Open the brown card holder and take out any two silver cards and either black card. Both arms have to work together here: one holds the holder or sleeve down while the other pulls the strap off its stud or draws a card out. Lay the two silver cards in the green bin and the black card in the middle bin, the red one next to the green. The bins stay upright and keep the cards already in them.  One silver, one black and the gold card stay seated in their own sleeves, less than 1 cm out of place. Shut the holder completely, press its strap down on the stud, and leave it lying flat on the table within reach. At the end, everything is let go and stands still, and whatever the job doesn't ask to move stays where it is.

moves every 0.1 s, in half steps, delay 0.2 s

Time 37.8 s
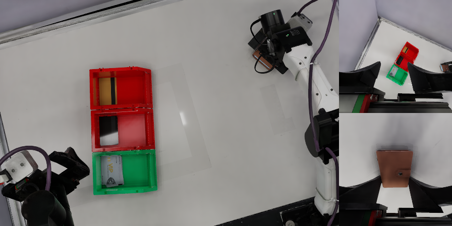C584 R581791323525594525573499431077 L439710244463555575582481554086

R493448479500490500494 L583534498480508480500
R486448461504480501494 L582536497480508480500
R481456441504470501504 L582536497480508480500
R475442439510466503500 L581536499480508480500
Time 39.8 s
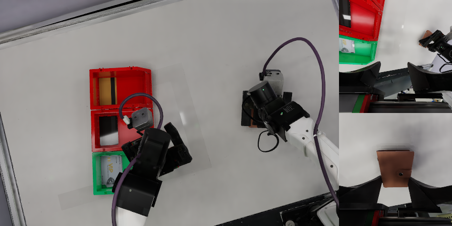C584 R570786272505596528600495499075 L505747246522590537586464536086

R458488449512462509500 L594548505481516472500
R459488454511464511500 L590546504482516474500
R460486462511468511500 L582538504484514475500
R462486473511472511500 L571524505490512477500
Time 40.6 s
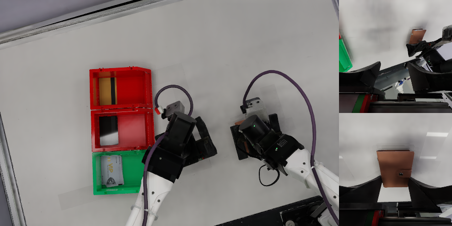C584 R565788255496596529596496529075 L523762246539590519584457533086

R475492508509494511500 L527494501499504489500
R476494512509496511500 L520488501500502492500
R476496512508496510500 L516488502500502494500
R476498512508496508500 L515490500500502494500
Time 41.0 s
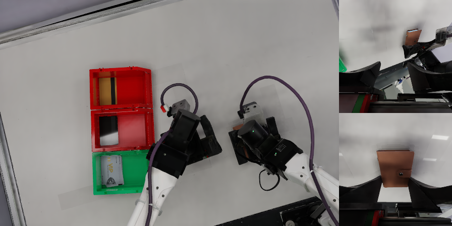C584 R564790253494596529595496532075 L527763247542589517583454532086

R476500512506496508500 L515490500500502494500
R478498511506498508500 L513492499499502496500
R479498509507498506500 L510494501
R481496509505498505500 L506496502
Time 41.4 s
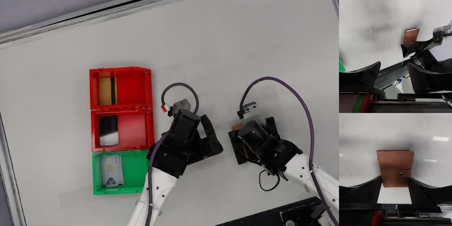C584 R564790253492595530594497533075 L528762247544588517582453532086

R481494509505498505500
R481494507505498505500 L497504497
R481494507505498505500 L497504497
R483496508505498505500 L497502497
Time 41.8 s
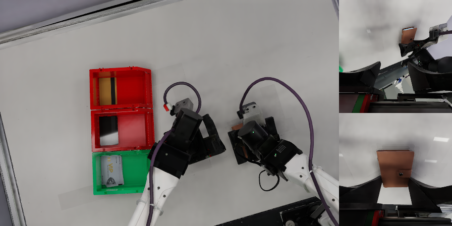C584 R564791253492595531594497533075 L529761247545588517582452531086

R488496507 L497502497
R492496506 L497502497
R495498503 L497502497
R498498501 L497502497
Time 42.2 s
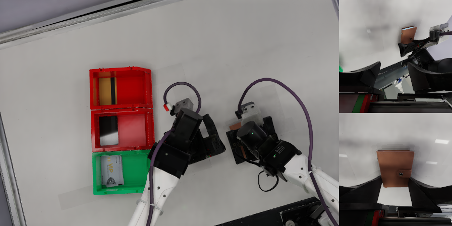C584 R562790254490594532594498534075 L529761247545588517582452531086

L497502497
L497502497
R498498501500500500514 L497502497498500499489
R498498501500500500512 L498502499498500499489
R498498501500500500510 L498502499498500499492
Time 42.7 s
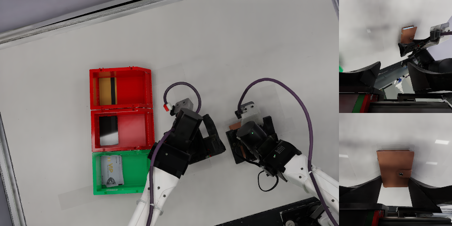C584 R562790254490594532594499534076 L529761247545588517582452531085

hold
hold
hold
hold
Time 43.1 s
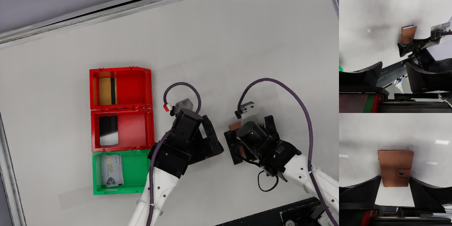C584 R562790254489594532594499534086 L529762247545588516582452532076

R500468500 L500502500500500500489
R500438500 L500500500500500500489
R502420499 L500500500500500500492
R506432500487500494500 L500500500500500500489
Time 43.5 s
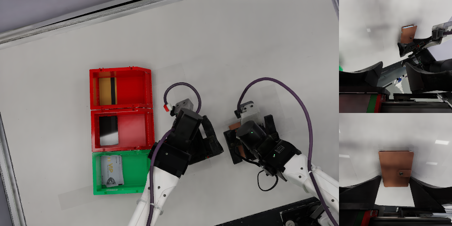C584 R561789255489594532594499534086 L529762247545588516582452532069

R515458500472500488500 L500500500500500500489
R521486499457500482500 L500500500500500500481
R530504498448500478500 L500500500500500500488
R536508491445498475500 L500500500500500500481
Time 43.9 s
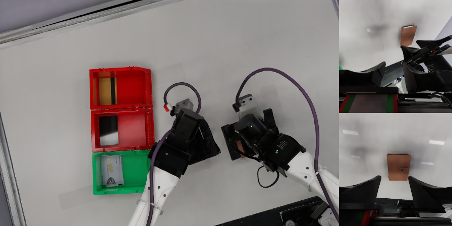C584 R557778258488595530594501534086 L529762247545588516582452532053

R532498488446496477500 L500500500500500500489
R528494481458532487500 L500500500500500500481
R528494472469568494500 L500500500500500500488
R530496467478602496500 L500500500500500500481
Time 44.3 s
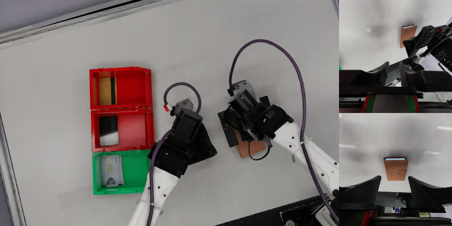C584 R558779263497599510594499533086 L529762247545588516582452532032

R522496473486622498500 L500500500500500500489
R517496476488630497500 L500500500500500500481
R517494474490636497500 L500500500500500500488
R514490479494636498500 L525514509500500500495
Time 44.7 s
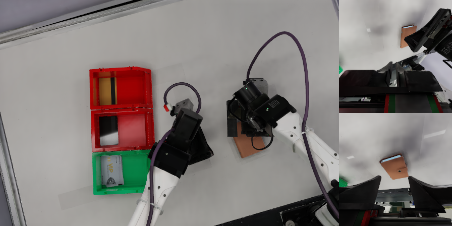C584 R560780262500600503600500493086 L529762247545588516582452532009

R515490481494636498500 L549530519
R514492485496604499500 L548528521
R514496487496604499500 L563530527
R514498487496608499500 L569524535509498498500
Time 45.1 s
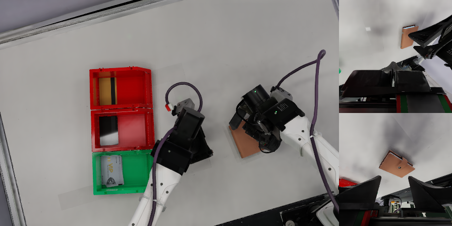C584 R560779260501600501579500439086 L531765247545588513582454533000

R516498488496592499500 L557510540513496497500
R521498491496564499476 L561516543513496499500
R524500494496538499476 L554518537511496499500
R529504491496522499482 L555516542513496499500
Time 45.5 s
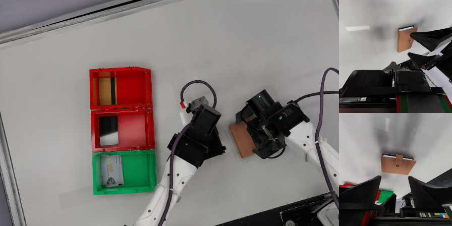C584 R560779260501600500547500412083 L540771249545588511582454533000

R528504489494514498500 L541510534513496499500
R526502486496510499475 L533508530510496501500
R525500486496508499475 L531502531510496501500
R525502486496508499482 L530500533513496499500
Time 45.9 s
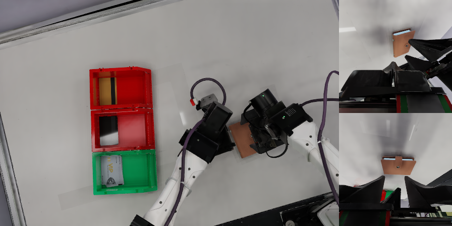C584 R562780261500600500538500408059 L547775251545588511582454533000

R525500486497506497500 L528504526510498501500
R525500486497506497500 L526506519508498502500
R525500484497504497500 L525504521510498501500
R525502484495504497500 L523502521510498501500
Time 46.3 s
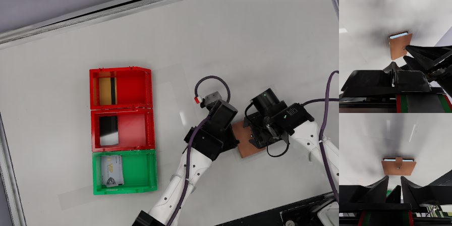C584 R562780262500600501537501407037 L550777253546588512582453533000

R525502484495504497500 L522502518508498502500
R525502484495504497500 L519500522510498501500
R524502482495504497500 L515498521510496501500
R524502482495504497500 L508496515508496502500
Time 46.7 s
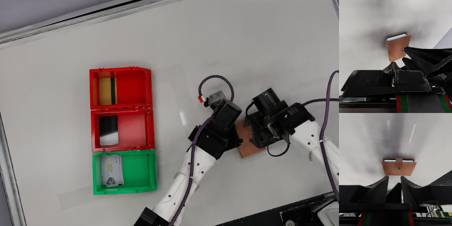C584 R563780262500600501536501407037 L553778254546588512582453533000

R522502481495504497500 L507494514508498502500
R522502481495502497500 L507494514508498500500
R519500482 L507494512508498500500
R514496487 L506496510508498500500
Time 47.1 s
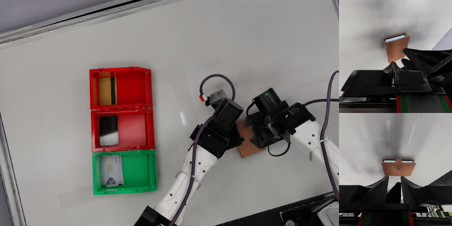C584 R564780262500600500536500407037 L553778255546588513582453533000

R509496490 L506496510506498500500
R506500493 L504496507
R503502495 L501496504
R503502497 L499496502
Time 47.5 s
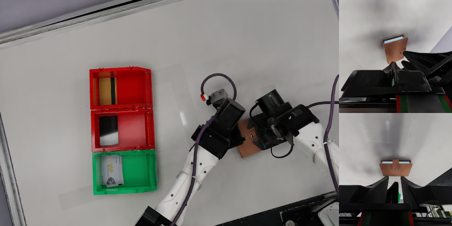C584 R565780260501600499535499406037 L554778256545588515582453532000

hold
hold
hold
hold
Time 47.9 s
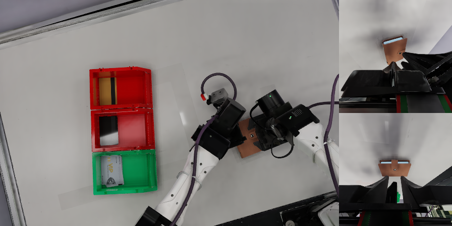C584 R566780260501600499535498406037 L554778256545588516582452532000

R503512503 L505508503
R507520504 L512518508
R509528506 L520526512
R505530512 L523532515
R500526515 L522532512499498502500
R496526514 L513530506
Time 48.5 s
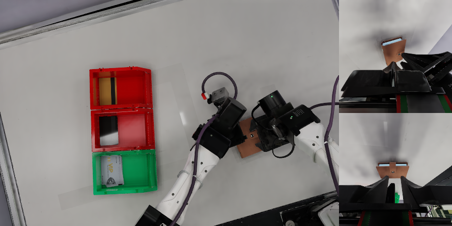C584 R568782259502600497535497406037 L556779258545587517581452532000

R495526511 L507526504
R495526511 L505522505
R495526511 L501528502
R495526511 L501536498
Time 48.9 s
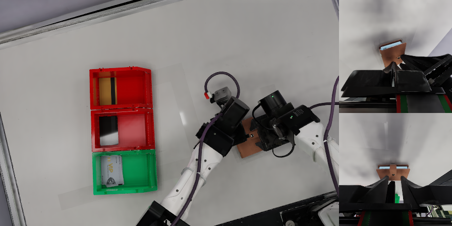C584 R568784260502600498535497406037 L558782259545587517581451533000

R495526509 L499540496
R495522509 L496538493495500503500
R495516509 L494536490495500505500
R495512509 L494532490495500505500
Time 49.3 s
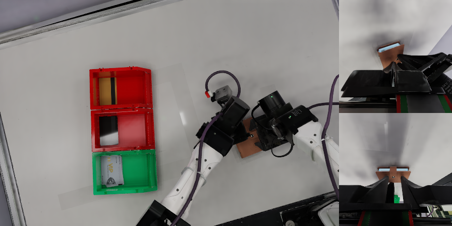C584 R568786260502600498535497406037 L558782260546587519580450532000

R495512509 L496530493495500505500
R496512507 L496530491495500505500
R496510507 L496530491495502505500
R496510507 L496524491
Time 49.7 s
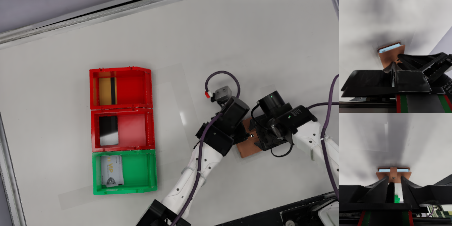C584 R568786260501600498535498406037 L558783260546587519581450532000

R497508505 L496516493
R497508505 L498510493
R499508504 L498510493
R499508504 L497510495
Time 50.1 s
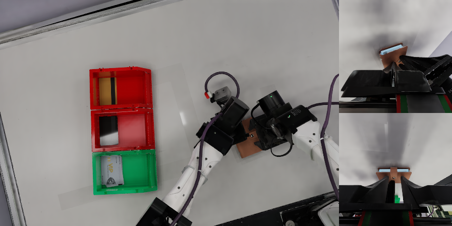C584 R568787260501600498535498406037 L558785259546587518581451533000

R499508504 L497510495
R499508504 L497510495
R499508504 L497510495
R499508504 L497510495
R499508504 L497508495
R499508504 L497508495
R499508504 L497508495
R499508504500500500484 L497508495
R499508504502500501484 L497508495
R499506502500500500489 L497508495
R500506500 L497506495
R501506498 L497506495
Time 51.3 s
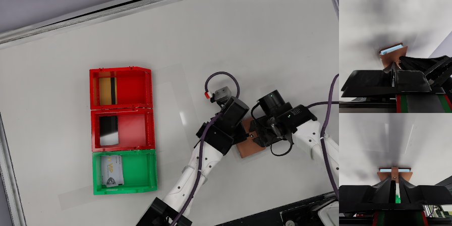C584 R567787261500600499535498406023 L558786259546587518581451532000

R501506498 L497506495
R501506498501500498487 L497506495
R501506498501500498487 L497506495
R501506498501500498490 L497506495
R501506498501500498491 L497506495
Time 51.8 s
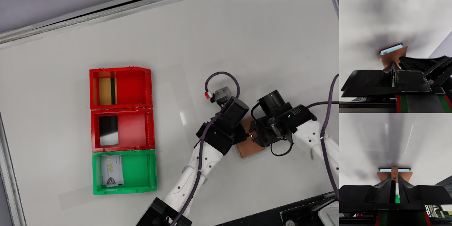C584 R567787261500600498536498407020 L558786259546587517581451532000

R501506498501502498491 L497506495
R502504499495502509490 L497506495
R502502499493500519490 L497506495
R502500499488500528490 L497506495
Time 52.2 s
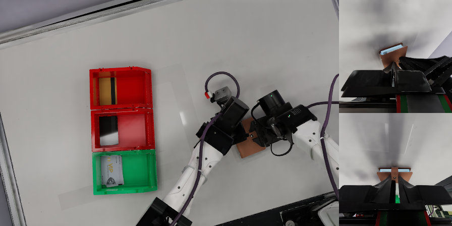C584 R567787261500600498536498407020 L558786259546587517581451532000

R502498499487500532490 L497506495
R502498499487500534490 L497506495
R502498501489500534490 L497506495
R504496501489500534490 L497506495
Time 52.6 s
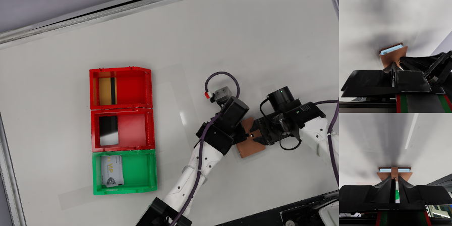C584 R567787261487599493536498407020 L558786259546587517581451532000

R504496501489500534490 L497506495
R502498501491500525490 L497506495
R502498501496500514490 L497506495
L497506495
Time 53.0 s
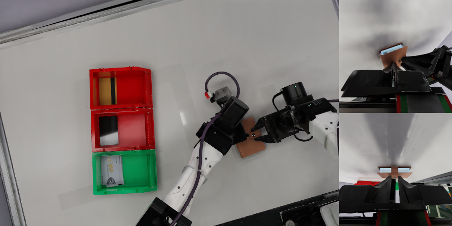C584 R568786261467593485536498407020 L558786259546587517581451532000

L497506495
L497506495
L497506495
L497506495
L497506495
L497506495
L497506495
L497506495
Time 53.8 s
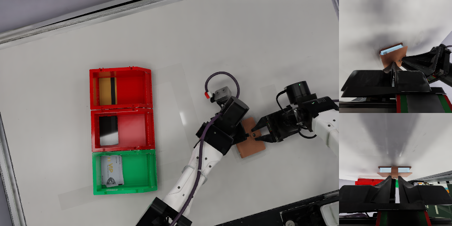C584 R568786261465593485536498407020 L558786259546587517581451532000

L497506495
L497506495
R509496505499500502509 L497506495
R517492507498500506500 L497506495
R526490511498500506500 L497506495
R536490514 L497508495
R537496516 L495508495
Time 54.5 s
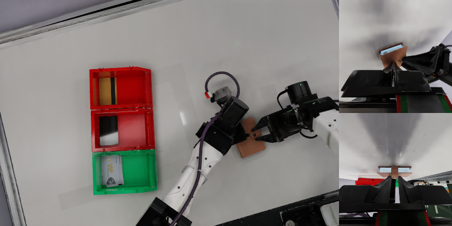C584 R568786261463592485536499407020 L558785259546587517581450532000

R535498516 L493508496
R529504514 L493506496
R524508513 L495506497
R522510512 L495506497
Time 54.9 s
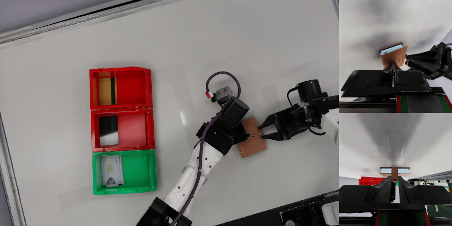C584 R572786262461591486534500406020 L559785259547586518581450531000

R522510512499496496500 L495506497
R522516512500496494500 L494504498
R524520513500496492500 L494506498
R522520512501496490500 L495506497
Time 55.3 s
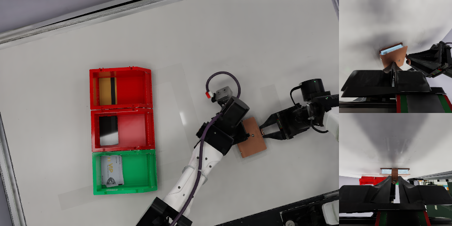C584 R574786263459590485534500406020 L559785259547586518581450531000

R520518512501496490500 L495504497
R518516511501496490500 L494504498
R518516511501496488500 L494504498
R518514511501496488500 L495504497
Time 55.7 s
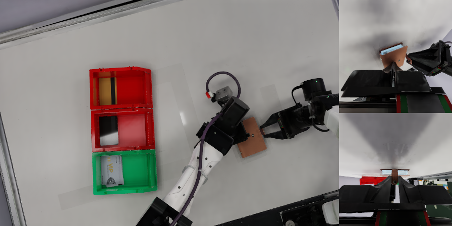C584 R574787263458589484534499406020 L559786259547586518581450531000

R518514511501496488500 L494504498
R518514511501496488500 L494504498
R516512509503498490500 L494504498
R511506507502500494500 L495504497
R505500505 L494504498
R503498503 L494504498
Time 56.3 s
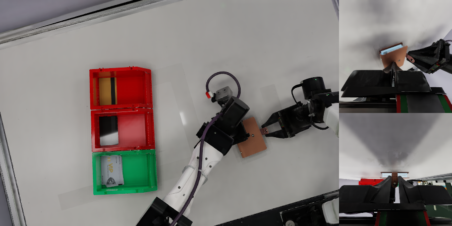C584 R576789264461591484536498407020 L559785259547586518581450531000

R501498504 L494504498
R501496504 L494504498
R499496502 L495504497
R499496502 L495504497
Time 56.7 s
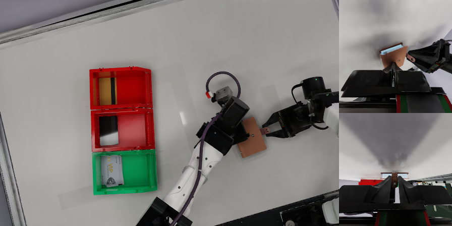C584 R577789264463591484536498407020 L559785259547586518581450531000

R499496502 L494504498
R498496501 L494504498
R498496501 L494504498
R498494501 L494504498
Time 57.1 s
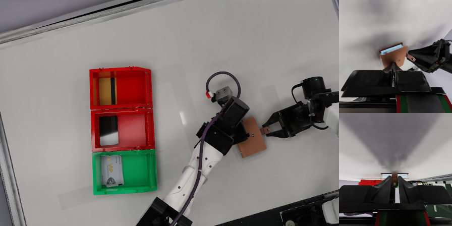C584 R577790264463592484536498407020 L559785259547587518581450531000

R496494501501500502514 L494504498
R496494501501500502514 L494504498
R492494500501500504511 L494504498
R484490498500500508500 L494504498
R484490498500500508500 L495504497
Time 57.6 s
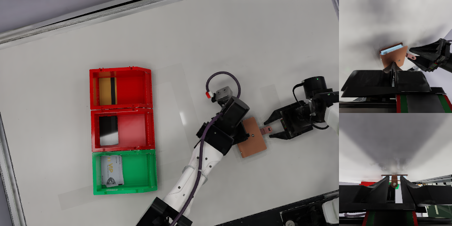C584 R579790264466593485535497406033 L559785259547587518581450531000

R484490498500500508500 L495504497
R482476497496500515500 L494506498
R483464495494500523500 L494506498
R483452493490500528500 L494506498
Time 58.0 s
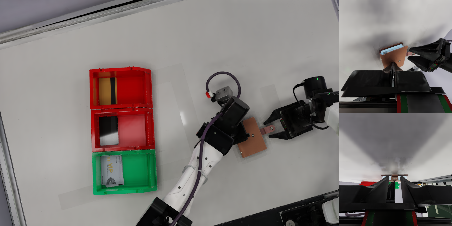C584 R578790264465592485535498406034 L559785259547587518581450531000

R485448488488498530500 L494504498
R490460483505466528500 L495504497
R493474481526432528500 L494504498
R495488480542406528500 L494506498
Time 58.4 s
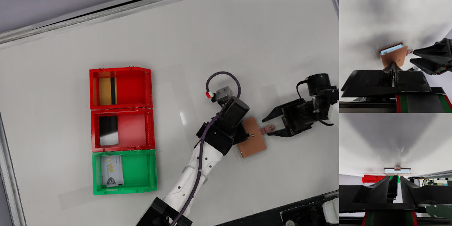C584 R576784266455588484534501406034 L559785259547587518581450531000

R499498479551394526500 L494506498
R502502478557388526500 L494506498
R498500477561382527500 L495506497
R499500479563380527506 L494506498
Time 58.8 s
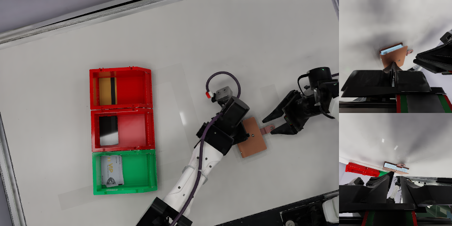C584 R575782267451586484564522426034 L559785259547587518581450531000

R500502484563380527505 L494506498
R502504484561380527505 L494506498
R502504486563380527500 L494504498
R502504486544412520500 L494506498
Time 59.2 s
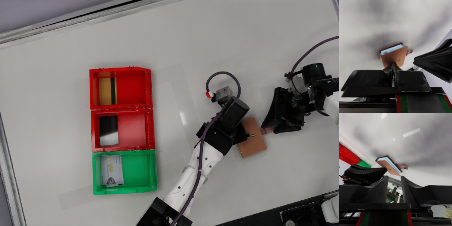C584 R575781266451586484586545478039 L559785259547587518581450531000

R501504488527442516500 L494506498
R501500490514468510500 L495504497
R498498491507480506500 L494506498
R496496491503486505500 L494506498
